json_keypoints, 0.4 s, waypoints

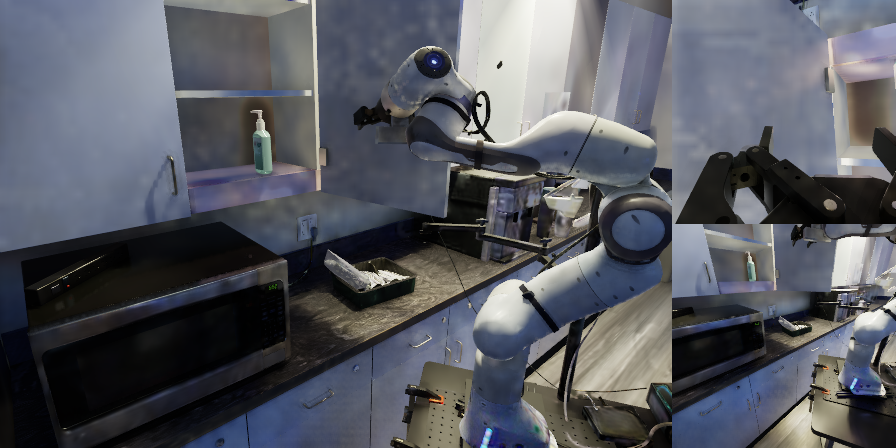R 368 -221 901, 50 -75 -43, 84 54 4, 87. Camera 111 872 999, 30 -90 -32, -95 -32 0
{"arm": {"points": [308.2, -130.9, 952.7, 323.1, -250.1, 899.3, 413.4, -192.4, 903.4]}}

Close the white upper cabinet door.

{"arm": {"points": [179.4, -111.7, 945.4, 181.2, -230.8, 889.6, 276.4, -180.8, 889.6]}}
